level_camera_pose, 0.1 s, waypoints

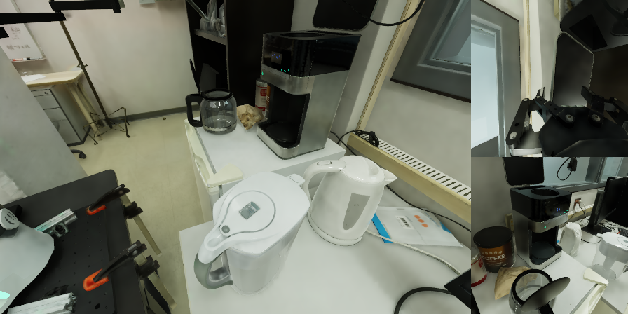R 331 -59 628, 40 33 86, -91 -1 42, 88. Camera 414, -1 61 79, 100 2 0
R583485407540533586409499542088

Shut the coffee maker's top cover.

R571485402540535585410500543088
